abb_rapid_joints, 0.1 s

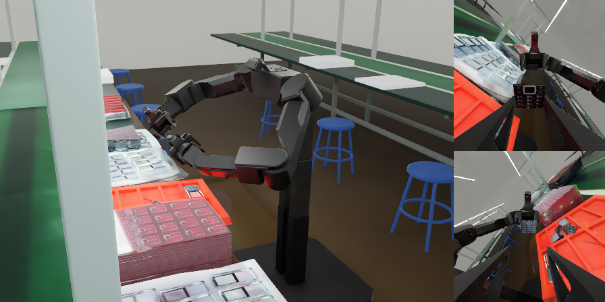R joints -61 47 80 -84 -120 45 33, 547 -91 242, -1 100 -6, 73 -3 -68, 63. L joints 51 -40 -68 89 112 -32 -32, 540 34 229, 3 -100 -5, -72 -5 70, 47. Torso joints 79. Base. Camera 1007 1656 812, -36 -87 -34, -93 38 0
T_ROB_R: MoveAbsJ [-61.1,47.0,80.2,-84.1,-119.9,44.7,33.1], vmax, fine, tool0;
T_ROB_R: g_MoveTo 63.3;
T_ROB_L: MoveAbsJ [51.4,-40.4,-68.0,89.3,111.8,-32.1,-31.6], vmax, fine, tool0;
T_ROB_L: g_MoveTo 46.9;
Set_torso [78.7];
Set_base [0.0,0.0,0.0];

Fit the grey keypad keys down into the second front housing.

T_ROB_R: MoveAbsJ [-60.7,46.6,79.7,-84.0,-120.4,44.2,31.7], vmax, fine, tool0;
T_ROB_R: g_MoveTo 63.8;
T_ROB_L: MoveAbsJ [50.5,-39.3,-67.8,89.3,111.8,-32.8,-30.7], vmax, fine, tool0;
T_ROB_L: g_MoveTo 42.8;
